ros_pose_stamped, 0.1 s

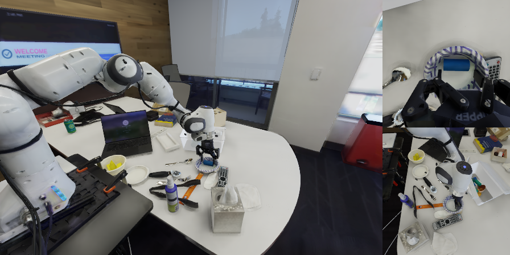R 617 -322 44, -2 -9 -100, 9 -99 9, 74. Camera -55 -627 654, 75 47 -46, 52 -85 -2
pose: {position: {x: 0.6168, y: -0.3219, z: 0.0436}, orientation: {x: 0.998, y: 0.045, z: -0.012, w: 0.044}}
gripper: {position: 0.0743}

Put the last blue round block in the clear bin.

pose: {position: {x: 0.6233, y: -0.3213, z: 0.0345}, orientation: {x: 0.998, y: 0.043, z: 0.000, w: 0.042}}
gripper: {position: 0.0747}
